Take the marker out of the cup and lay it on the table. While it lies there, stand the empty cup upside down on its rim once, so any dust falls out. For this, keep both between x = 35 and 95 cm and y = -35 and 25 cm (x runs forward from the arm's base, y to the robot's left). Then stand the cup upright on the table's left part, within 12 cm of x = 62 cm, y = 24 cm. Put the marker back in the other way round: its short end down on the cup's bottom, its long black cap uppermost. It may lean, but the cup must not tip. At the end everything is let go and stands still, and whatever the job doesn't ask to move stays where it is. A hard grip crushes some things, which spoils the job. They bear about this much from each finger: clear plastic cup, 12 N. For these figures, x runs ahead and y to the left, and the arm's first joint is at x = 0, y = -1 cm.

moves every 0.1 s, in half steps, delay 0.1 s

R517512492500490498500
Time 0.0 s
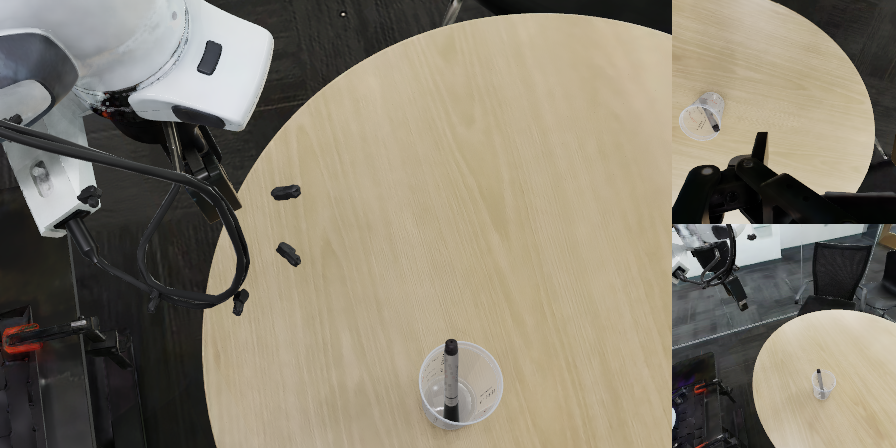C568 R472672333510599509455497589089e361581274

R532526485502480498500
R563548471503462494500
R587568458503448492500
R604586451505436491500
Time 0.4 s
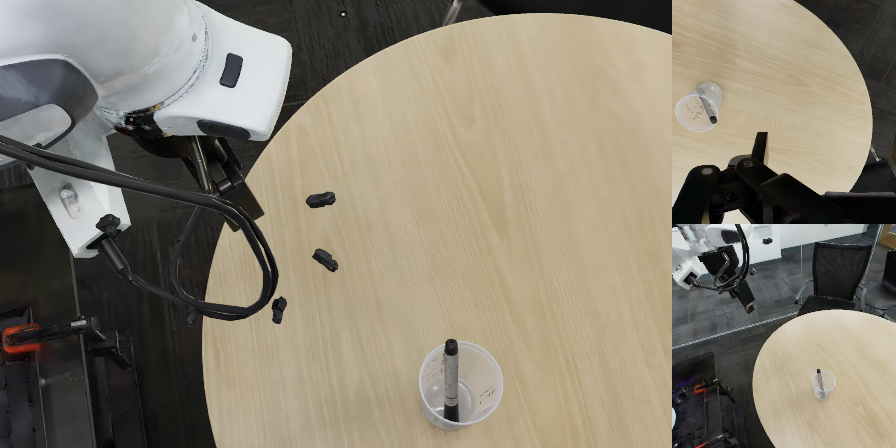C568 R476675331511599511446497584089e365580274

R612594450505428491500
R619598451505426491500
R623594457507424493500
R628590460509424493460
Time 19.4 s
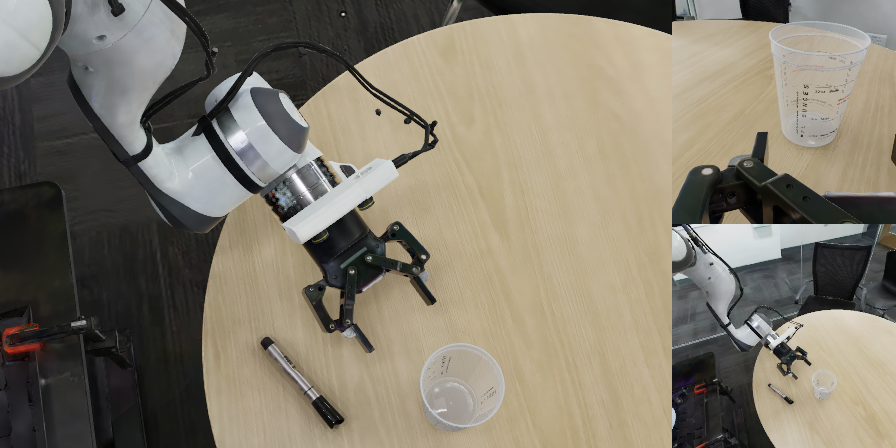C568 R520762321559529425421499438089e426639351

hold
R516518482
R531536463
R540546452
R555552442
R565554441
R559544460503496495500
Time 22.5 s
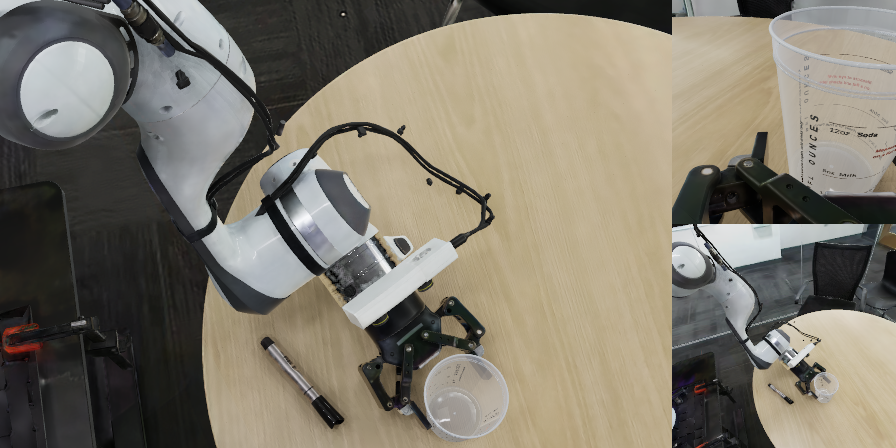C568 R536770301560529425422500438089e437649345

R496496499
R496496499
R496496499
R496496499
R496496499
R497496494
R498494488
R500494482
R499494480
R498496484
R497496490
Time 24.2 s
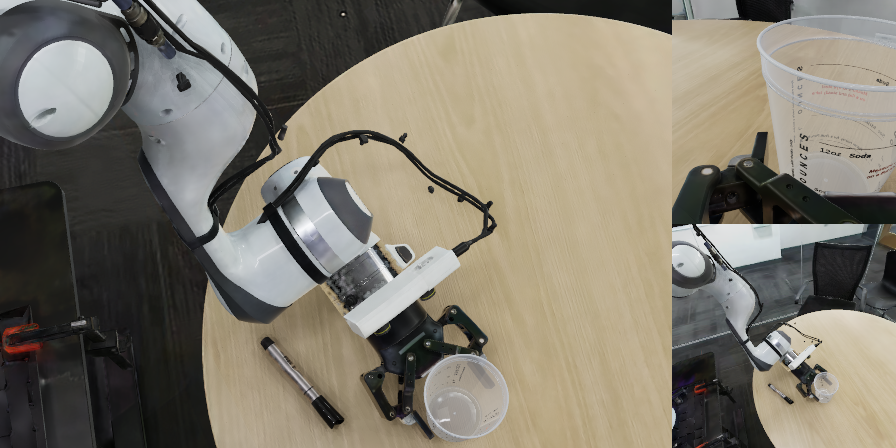C568 R537769298560529425422500437089e438648345

hold
hold
hold
hold
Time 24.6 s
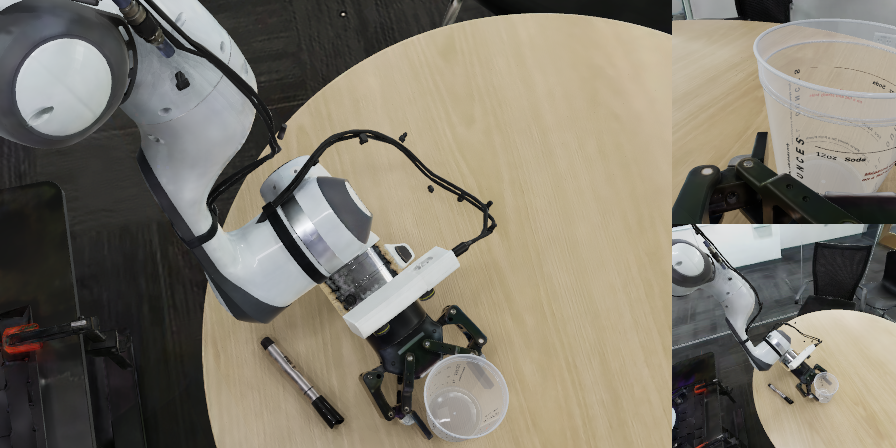C568 R537769298560529425422500438089e438648345

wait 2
R500502500500502500491
R500502500500502500491
R500502500498500500493
hold
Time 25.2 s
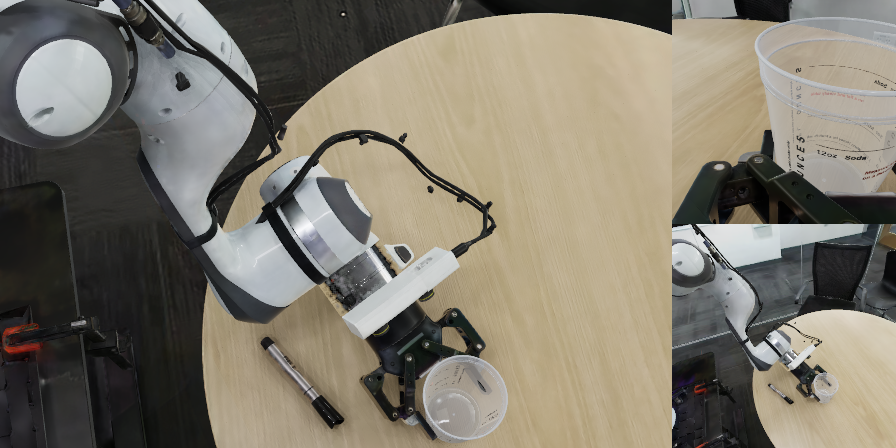C568 R536769298559530425422500438079e438647345

hold
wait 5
R504452501503504494500
R504406501508506487500
R488374516522512469500
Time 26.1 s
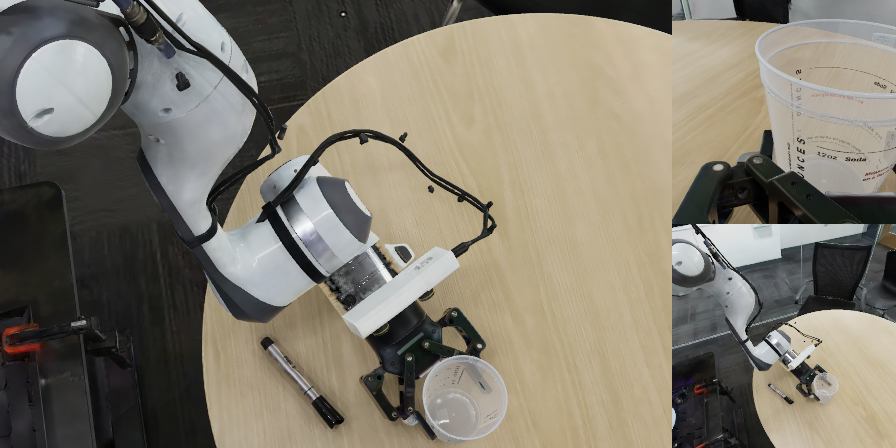C568 R537768298559529425421501438080e437646345

R467354527534516453500
R431382554545520429500
R401416576553522414500
R383450589559524401500
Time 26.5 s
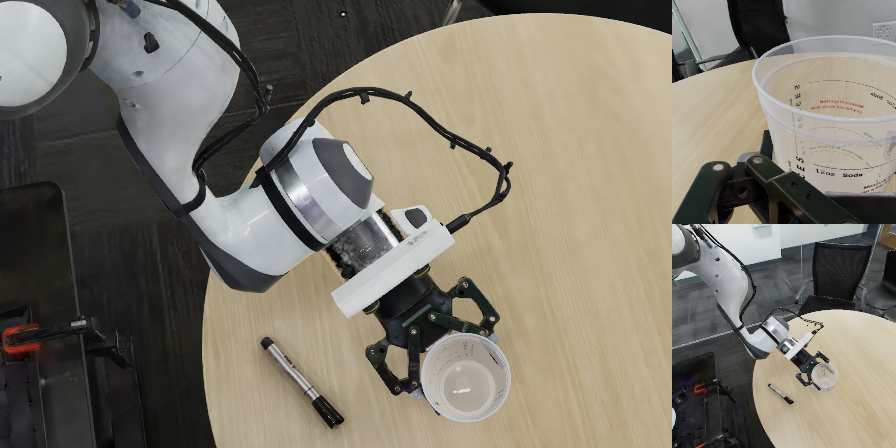C568 R536751303560527425421531448080e432634345

R377468591563524397500
R381474591564524394500
R389474588566522394500
R398474583568520394500
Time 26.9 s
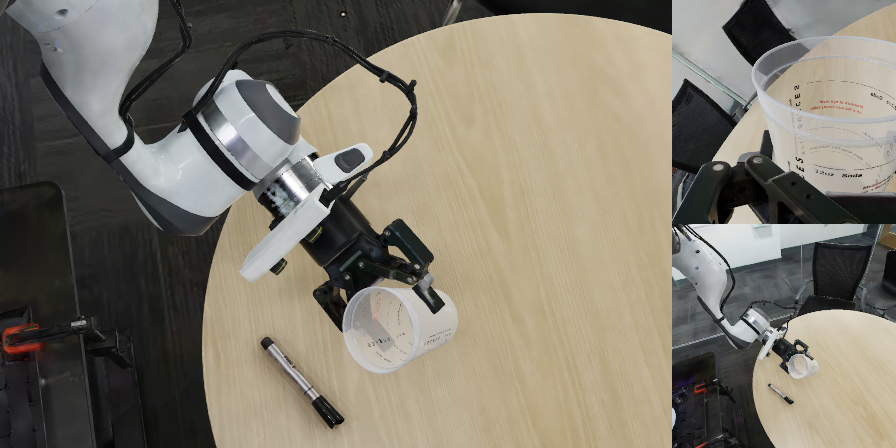C568 R520747319564520426444579473080e418631353

R404476580568518394500
R411480573570514392500
R415484570570512392500
R423488569570510392500
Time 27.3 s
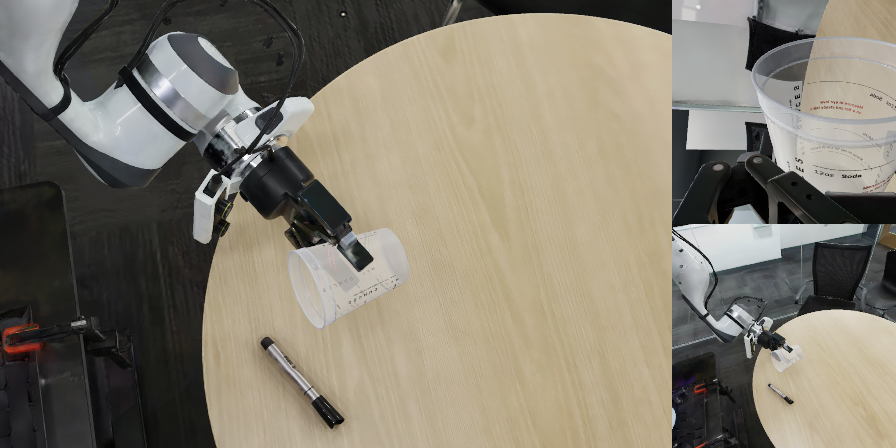C568 R505744332566513426491599509080e405632358

R427490571570508392500
R433492570570504392500
R435492569572502391500
R439492569570498392500
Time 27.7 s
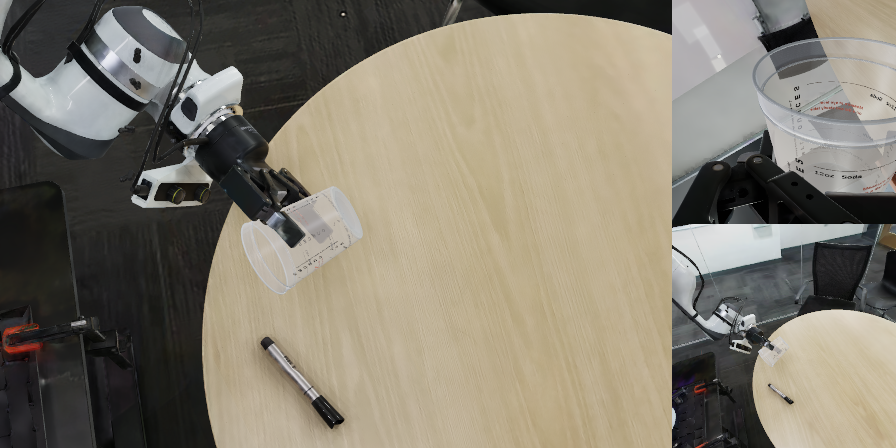C568 R492742342567506426540581543080e392636361

R441490571570496394500
R458502560562494405500
R471516550553494416500
R494538531539494432500
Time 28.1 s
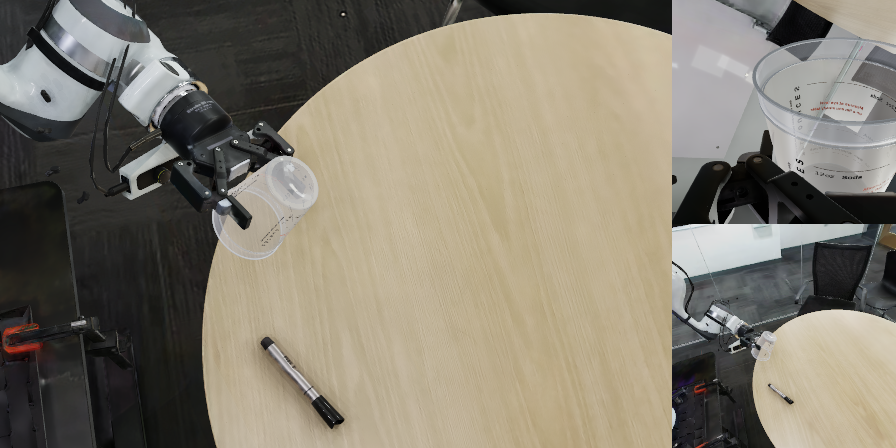C568 R482742352568498427569535564080e382644363

R513556518529496446500
R525562509519496459500
R529562504513496466500
R523544505509498477500
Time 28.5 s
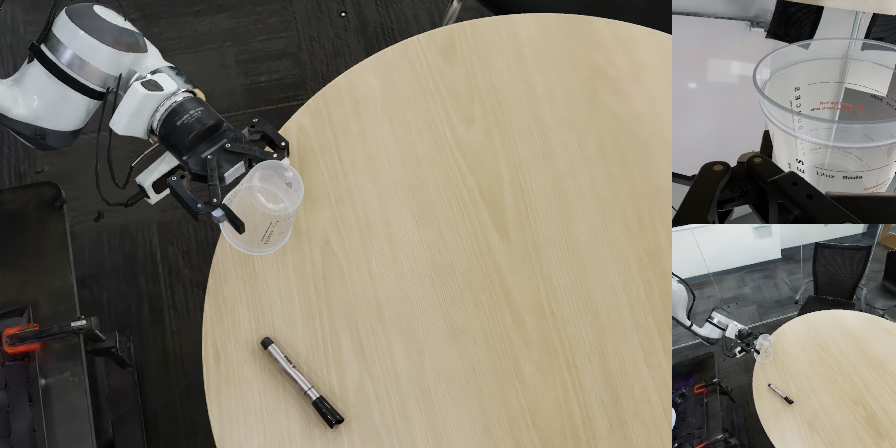C568 R482749353569493428573509568080e379655364

R517526508506498483500
R514510510505500489500
R510500511505500491500
R507498509505502493500
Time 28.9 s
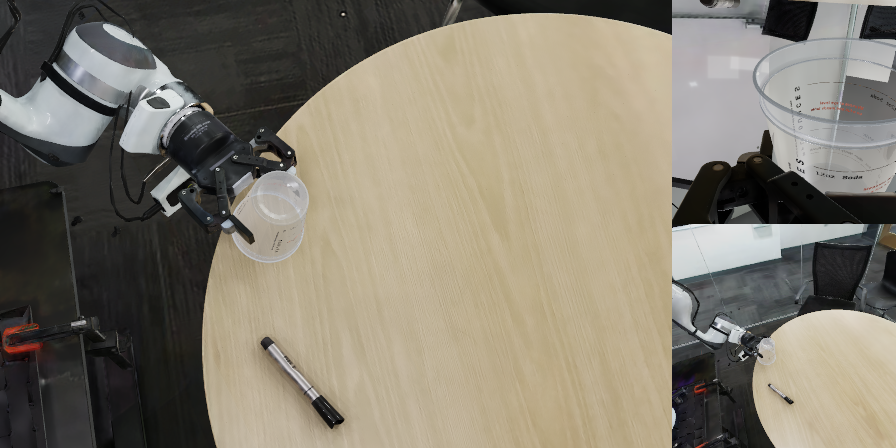C568 R484754353569490429572504569080e379662364

R505498505503502494500
R505500503
R502502502
R502502502
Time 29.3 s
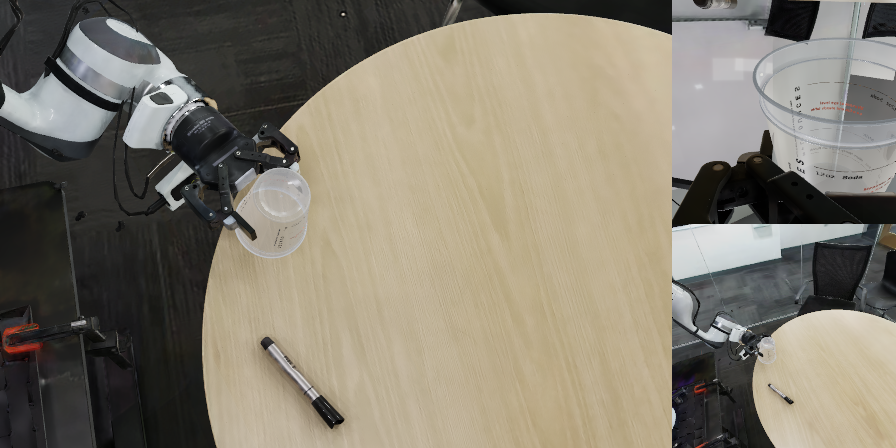C568 R484754354568490427573501568080e380663364

hold
R498496502
R496496503
R496496503
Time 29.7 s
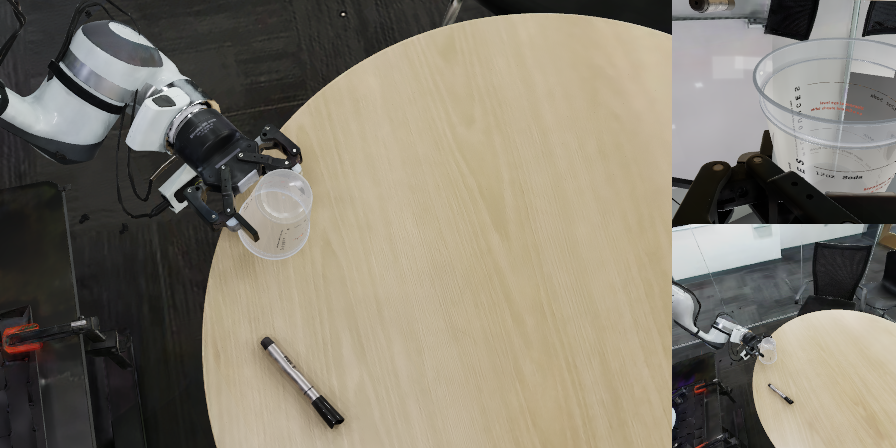C568 R485754354568489428573500568080e379665364

R496496501
hold
hold
R501498496
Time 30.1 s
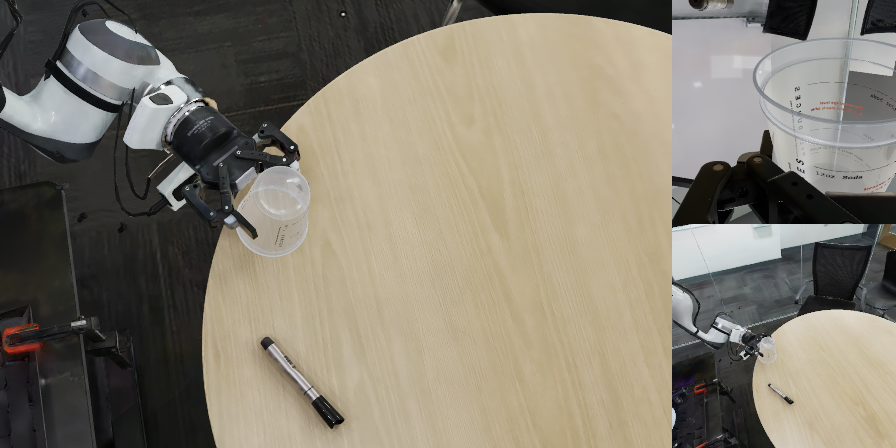C568 R484754355568489428573500569080e379665364

R501498496
R503512494
R505524493
R505536495
R508548497
R505550503
R503550508
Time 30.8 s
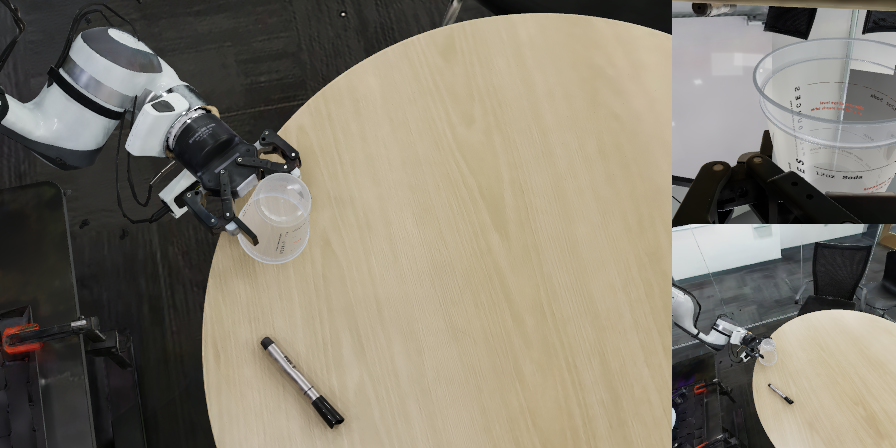C568 R485756353568487428573501569080e379667364

R499546510
R495542511
R495534509
R497526505
